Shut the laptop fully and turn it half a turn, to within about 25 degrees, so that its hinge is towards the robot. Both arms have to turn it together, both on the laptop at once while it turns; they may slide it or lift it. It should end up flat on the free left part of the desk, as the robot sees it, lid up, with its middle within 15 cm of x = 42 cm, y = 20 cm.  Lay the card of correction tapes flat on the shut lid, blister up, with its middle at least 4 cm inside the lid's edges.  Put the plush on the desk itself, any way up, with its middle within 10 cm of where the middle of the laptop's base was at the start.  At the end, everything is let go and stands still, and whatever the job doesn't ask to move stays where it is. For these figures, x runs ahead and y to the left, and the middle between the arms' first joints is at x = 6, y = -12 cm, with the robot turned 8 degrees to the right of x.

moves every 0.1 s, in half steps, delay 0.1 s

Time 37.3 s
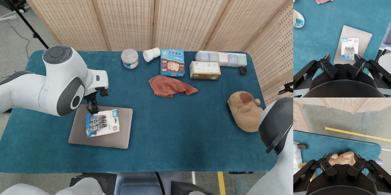C568 R664677314483598497516499401085e581568258 L447658315500600500519500402085e426541211

R515528500 L500450515
R506532501 L500488500
R499544504 L500506494
R500542500
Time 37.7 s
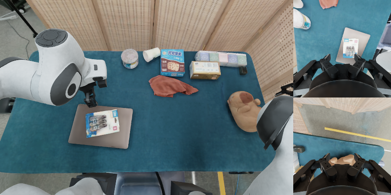C568 R664683315482598497516500401085e582571260 L447655316500600499519500402085e425541210

R504540499
R501526502
R500534500
R502526499
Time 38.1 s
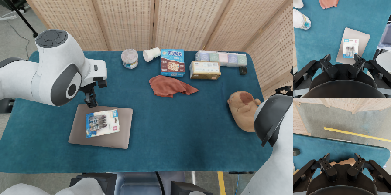C568 R664692314483598497516499401085e583574262 L447654316500600500519500402085e425541210

R502518500
R501512502
R502518500
R502518499
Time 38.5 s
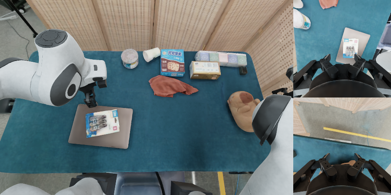C568 R664696314483598497516499401085e584576263 L447654316500600500519500402085e425541210

R502514500
R502512500
R502516500
R502514500
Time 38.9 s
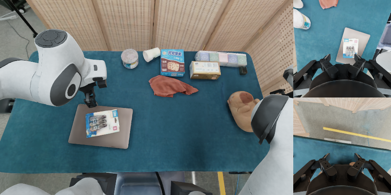C568 R664698314483598497516499401085e585577264 L447654316500600500519500402085e425541210

R502506500
hold
R502496500
hold
hold
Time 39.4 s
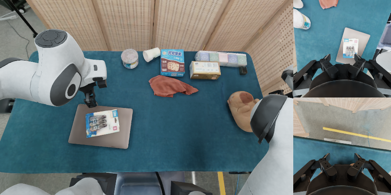C568 R664699314483598497516500401085e585578264 L447654316500600500519500402085e425541210

hold
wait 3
R488500499
R474500496
R460500494
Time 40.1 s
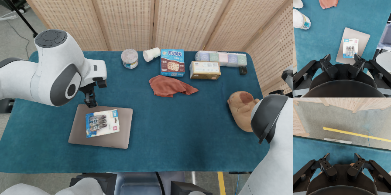C568 R662699314482598497516500401085e583576263 L447654316500600500519500402085e425541210

R454500493
R453500490
R455498491
R447498489
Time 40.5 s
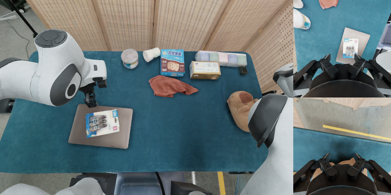C568 R652699313483598497516500401085e578571261 L447654316500600500519500402085e425541210

R439498489
R431500487
R433498487
R437498488
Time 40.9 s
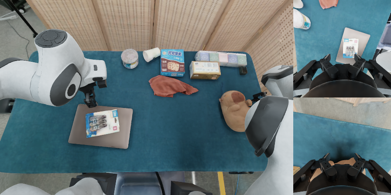C568 R639699311483598497516500401085e573565258 L447654316500600500519500402085e425541210

R437498486
R437500486
R435500488
R437498488
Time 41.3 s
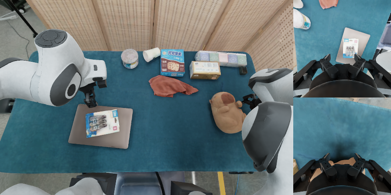C568 R626699308483598497516500401085e567560253 L447654316500600500519500402085e425541210

R437498488
R437498488
R435500490
R435500490
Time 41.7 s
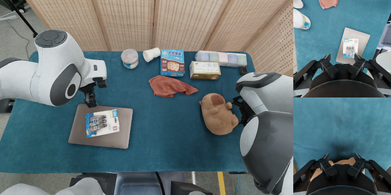C568 R612699306483598497516500401085e563556248 L447654316500600500519500402085e425541210

R435500488
R437498488
R437498488
R436500490
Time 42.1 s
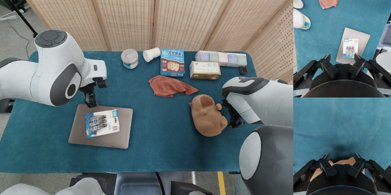C568 R598699304483598497516500401085e560552243 L447654316500600500519500402085e425541210

R437500488
R437500488
R436498490
R436498490
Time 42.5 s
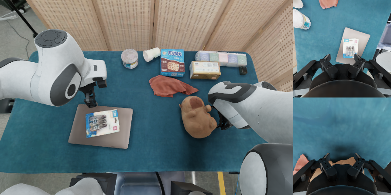C568 R585699302483598497516500401085e557549238 L447654316500600500519500402085e425541210

R436500490
R437500488
R437500488
R462500495
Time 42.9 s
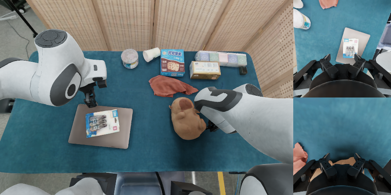C568 R571699299483598497516500401085e555548234 L447654316500600500519500402085e425541210

R468500496
R468500496
R456500493
R472500495
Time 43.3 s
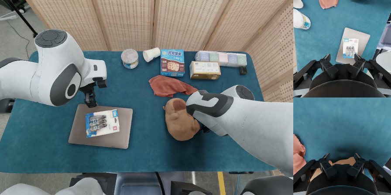C568 R564699298483599497516500401085e554547233 L447654316500600500519500402085e425541210

R484500496
R486498498
R478498498
R480500497
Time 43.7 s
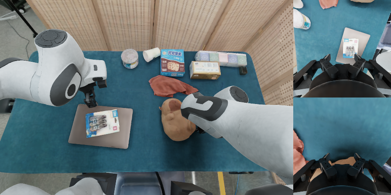C568 R560699298483599497516500401085e553546231 L447654316500600500519500402085e425541210

R486500498
R486500498
R484500498
R484500498
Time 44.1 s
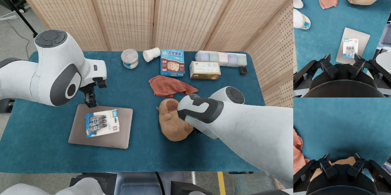C568 R557699297483599497516500401085e553546231 L447654316500600500519500402085e425541210

R492500498
hold
hold
hold
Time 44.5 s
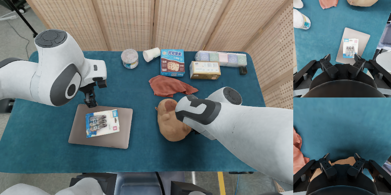C568 R556699297483599497516500401085e555545227 L447654316500600500519500402085e425541210

hold
R526460504
R549422508
R548388504
R533388498
R518396501
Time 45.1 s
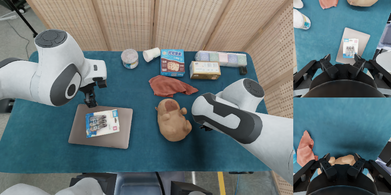C568 R565679299482598498516501401085e565542213 L447654316500600500519500402085e425541210

R522396503
R518438501
R507482498
R499516498
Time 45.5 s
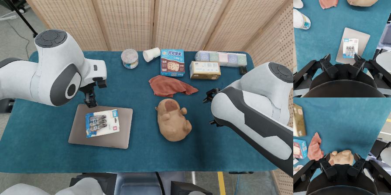C568 R568665299482598497516500401085e572541199 L447654316500600500519500402085e425541210

R500508502
R501496502
hold
hold
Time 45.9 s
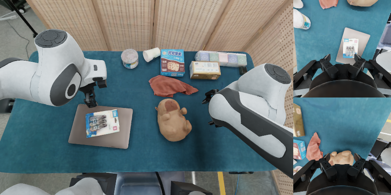C568 R567666299483598497516500401085e571541200 L447654316500600500519500402085e425541210

hold
hold
hold
hold
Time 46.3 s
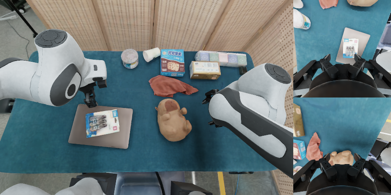C568 R567666299483598497516500401085e571541200 L447654316500600500519500402085e425541210

hold
hold
hold
hold
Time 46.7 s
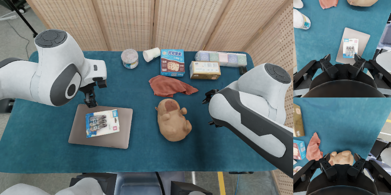C568 R567666299483598497516500401085e571541200 L447654316500600500519500402085e425541210

hold
hold
hold
hold
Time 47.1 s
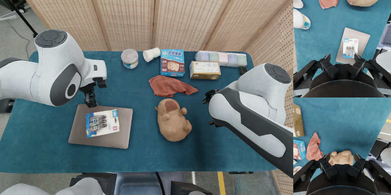C568 R567666299483598497516500401085e571541200 L447654316500600500519500402085e425541210

done
